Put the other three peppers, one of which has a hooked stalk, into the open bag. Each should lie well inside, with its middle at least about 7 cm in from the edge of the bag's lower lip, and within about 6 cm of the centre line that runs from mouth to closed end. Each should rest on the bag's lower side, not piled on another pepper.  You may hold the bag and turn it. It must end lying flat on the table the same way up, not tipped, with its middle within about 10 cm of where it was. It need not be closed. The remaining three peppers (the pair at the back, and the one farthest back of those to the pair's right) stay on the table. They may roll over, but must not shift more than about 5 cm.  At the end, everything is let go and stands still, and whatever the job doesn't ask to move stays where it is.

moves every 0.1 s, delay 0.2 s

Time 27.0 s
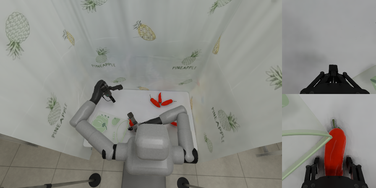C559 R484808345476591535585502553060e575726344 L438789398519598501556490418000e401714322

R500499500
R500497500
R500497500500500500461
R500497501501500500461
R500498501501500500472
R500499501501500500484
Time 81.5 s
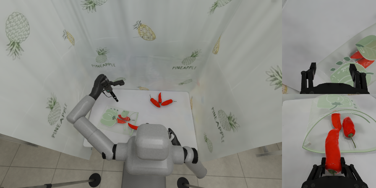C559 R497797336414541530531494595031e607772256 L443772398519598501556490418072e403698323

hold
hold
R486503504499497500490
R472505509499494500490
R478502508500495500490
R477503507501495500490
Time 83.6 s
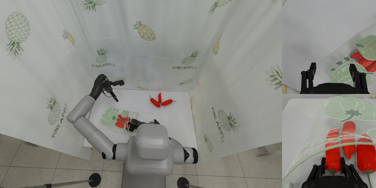C559 R468805344410542512511495599031e586782282 L443772398519598501556490418072e403698323

R500501500500499500513
R500501500500500500510
hold
hold
hold
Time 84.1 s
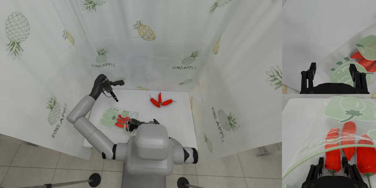C559 R468805344410543511510495599042e586782282 L443772398519598501556490418072e403698323

hold
hold
hold
hold
hold
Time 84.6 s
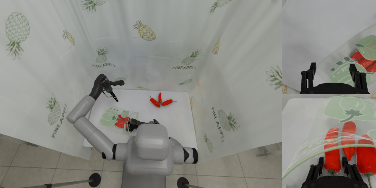C559 R468805344410543511510495599042e586782282 L443772398519598501556490418072e403698323

hold
R509494499
R517488498
R525482498
R527477498
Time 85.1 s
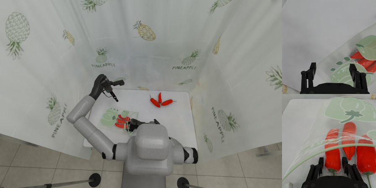C559 R471803343410542511510495599042e589781281 L443772398519598501556490418072e403698323

R531472498
R534468498
R534467498501500500531
R533467498501500500531
R520481499501500500521
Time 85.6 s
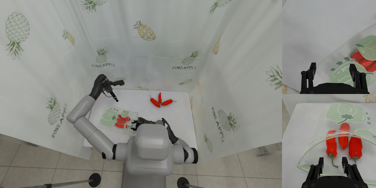C559 R486789341410542511510495599051e599778279 L443772398519598501556490418072e403698323

R508494501501500500505
hold
hold
hold
hold
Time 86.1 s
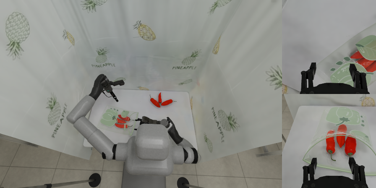C559 R491784341410542511509494599072e603776278 L443772398519598501556490418072e403698323

hold
hold
hold
hold
hold
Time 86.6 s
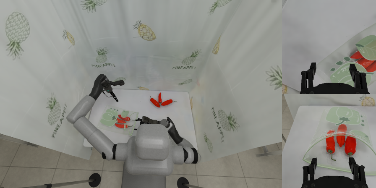C559 R491784341410542511509494599072e603776278 L443772398519598501556490418072e403698323

hold
hold
hold
hold
hold
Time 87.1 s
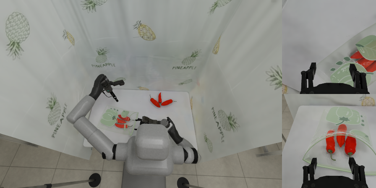C559 R491784341410542511509494599072e603776278 L443772398519598501556490418072e403698323

done
